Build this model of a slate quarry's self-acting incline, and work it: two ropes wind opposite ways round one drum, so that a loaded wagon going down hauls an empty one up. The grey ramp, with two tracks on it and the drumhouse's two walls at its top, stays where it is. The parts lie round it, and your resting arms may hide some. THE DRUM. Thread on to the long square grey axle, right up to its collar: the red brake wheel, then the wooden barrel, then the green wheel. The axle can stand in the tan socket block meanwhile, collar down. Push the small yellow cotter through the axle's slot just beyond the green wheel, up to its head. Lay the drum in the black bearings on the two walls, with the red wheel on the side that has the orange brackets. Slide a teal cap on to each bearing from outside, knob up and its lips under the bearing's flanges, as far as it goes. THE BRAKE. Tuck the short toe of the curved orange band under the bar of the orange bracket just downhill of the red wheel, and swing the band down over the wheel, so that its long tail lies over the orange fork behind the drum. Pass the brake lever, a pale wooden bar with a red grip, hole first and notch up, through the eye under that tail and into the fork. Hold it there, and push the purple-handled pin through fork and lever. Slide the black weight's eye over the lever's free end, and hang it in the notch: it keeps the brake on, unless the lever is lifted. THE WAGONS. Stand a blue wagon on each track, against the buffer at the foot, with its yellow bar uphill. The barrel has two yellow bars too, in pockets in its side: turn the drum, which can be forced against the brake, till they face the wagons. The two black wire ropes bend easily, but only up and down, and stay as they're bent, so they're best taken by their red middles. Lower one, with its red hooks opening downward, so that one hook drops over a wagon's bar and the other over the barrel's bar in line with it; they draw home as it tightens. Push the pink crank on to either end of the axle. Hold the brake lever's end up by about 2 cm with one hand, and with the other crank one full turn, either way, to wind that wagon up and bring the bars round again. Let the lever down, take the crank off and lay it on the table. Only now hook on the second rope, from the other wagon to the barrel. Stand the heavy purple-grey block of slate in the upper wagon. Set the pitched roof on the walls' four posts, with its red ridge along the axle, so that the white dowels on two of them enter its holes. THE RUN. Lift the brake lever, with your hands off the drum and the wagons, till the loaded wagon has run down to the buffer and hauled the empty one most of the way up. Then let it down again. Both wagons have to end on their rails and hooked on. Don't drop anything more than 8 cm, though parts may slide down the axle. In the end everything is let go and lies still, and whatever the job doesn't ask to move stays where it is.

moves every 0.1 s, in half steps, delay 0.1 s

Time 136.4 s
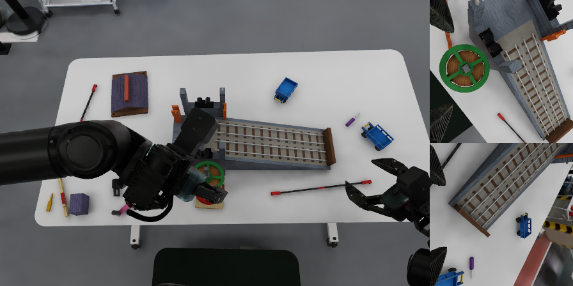C566 R586689313465562570580480557084e579651188 L488664301524593527581496441095e393591273

R425488481497492508500e512484475 L480480503513516487500
R449492484498494504500 L488486501509510491500
R449494484498494504500 L482490501509510493500
R439490484500492506500 L478490498511516491500
R427488481499492508500e508486478 L470488500511516491500
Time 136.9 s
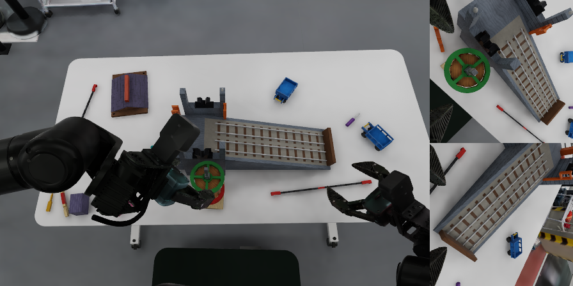C566 R571687310458561567577485562084e579648183 L485661300537588530571494430095e384590264

R449494484498496506500e519484483 L480490501508510495500
R449494482498494504500 L478494502508510495460
R437490482500494506500 L472496500510516495460
R427488479500494506500 L462498503512516495460
R451492484500496504500e509490489 L476496500508510497460
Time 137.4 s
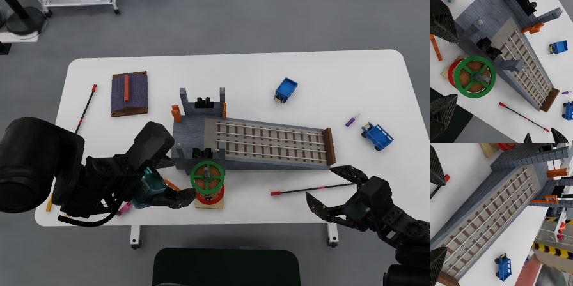C566 R556684306452559565575489566084e580646179 L478659300547583531560496420066e376589252

R449492486500496506500e515488489 L472500500506508498468
R439492480498494506500 L470500500508514499478
R425488477499494508500 L460502503510514501489
R449492486500496506500 L472500502506510500500
R449492484500496506500 L472502502506510500500
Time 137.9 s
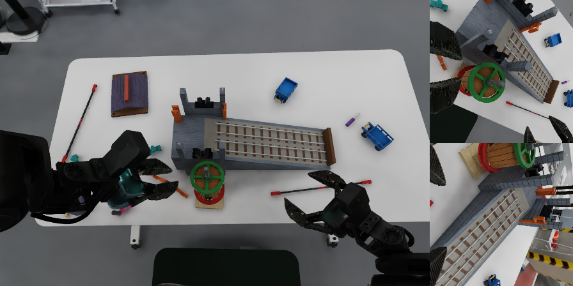C566 R542681302446556563573493568084e579645177 L471660300552580530550500413027e371588240

R439490484500496506500e505494492 L466504500508514503500
R425488481499496508500e504494494 L458508499508514505500
R447492484500496506500 L472504500504510502500
R447492484500498506500 L470506498504510502500
R437492485501500508500 L462506499508516505500
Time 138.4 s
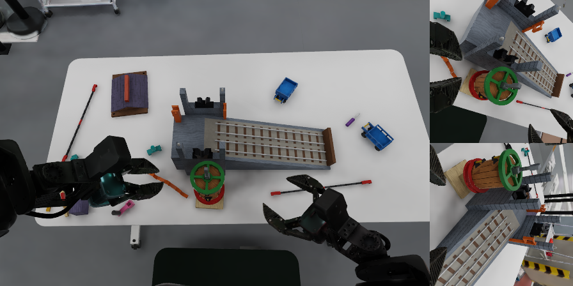C566 R528679298442554561571497570084e579644175 L463661300553580528539506408026e369586231

R423490483501498510500 L454510499507516509500
R449494486500498506500e508500503 L470508498506510504500
R446494492500498506500e509502509 L468508498506512504500
R434496495502500506500 L456512497505518508500
R422494492501500510500 L446514500507518513500
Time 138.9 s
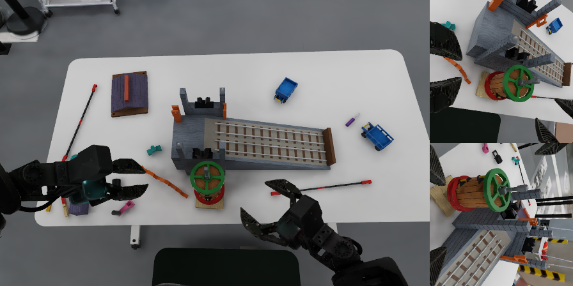C566 R513678296439550562572501570084e577645175 L453662300553581525524514404026e368585222

R448498494500500506500 L466508500505510508500
R452504505502502504500e495510514 L460510499507514509500
R439508514504506506500e488516521 L442514496511526515500
R450506504 L450514496505516510500
R465506508502502502500 L452514497505516510500
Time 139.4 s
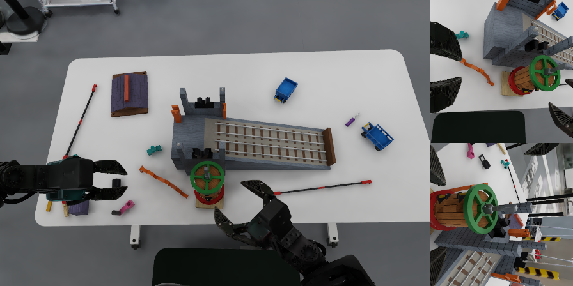C566 R499678297438545564573503568084e573648178 L441665300548585522505522403026e368584215

R473510516 L438516498511526517500
R477506508e507508519 L426520497513528521500
R492500503e521502516 L428520495511530521500
L430520493511530519500e501482492
L430520495511530519500e500482494
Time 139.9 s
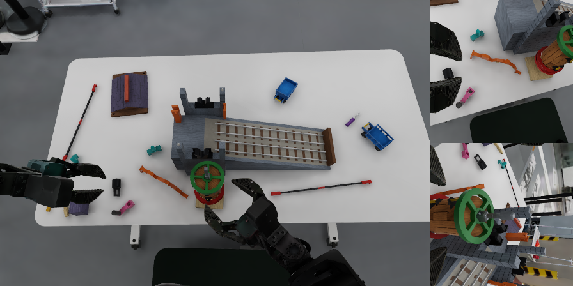C566 R494680299439544566574503567084e573650181 L426669299539590519476530408026e368582211

L428522493511530521500
L430520495511530519500
Re521498510 L432518497509530519500
Re523498510 L432518497509530519500
L436518497509532517500
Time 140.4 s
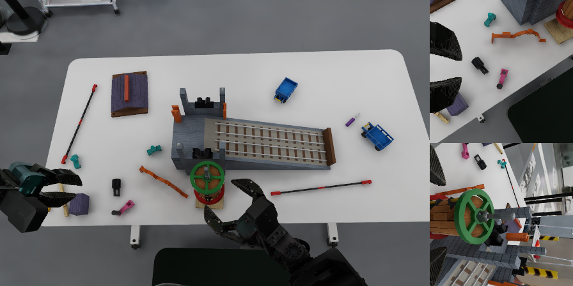C566 R494680298439544566574503567084e574650182 L408674297528594518446531422026e368580211

L436520497509532517500
L438520498509534519500
L440520498507534519500
L444522498503534516500
Re518498507 L444522498503534514500
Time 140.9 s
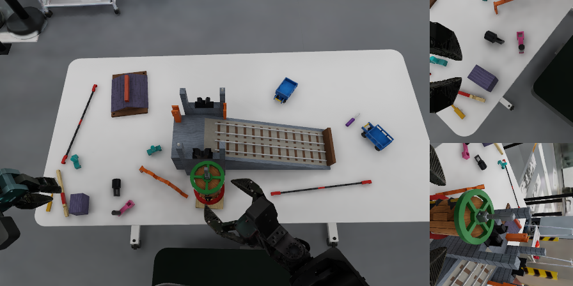C566 R494680298439544565574503567084e575650183 L392680295518597517420524445026e368581214

Re518498507 L448522500501534514500
L448524500499534516500
L456526503497536514500
L460526501495534512500
L480514505498520506500
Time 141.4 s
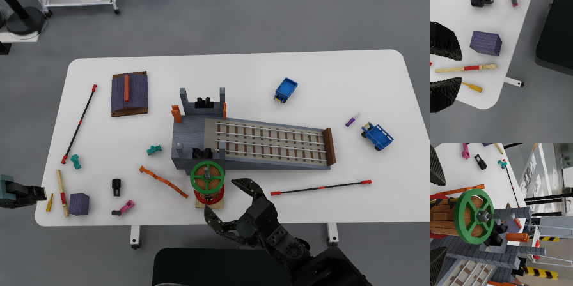C566 R494680298439544566574503567084e577650184 L378688294509599511404511474026e368585221

L486514505496518506500
L482520501493522508500
L486518503495520508500
Re512498505 L494508502498512504500
Re512498505 L498508502498510502500
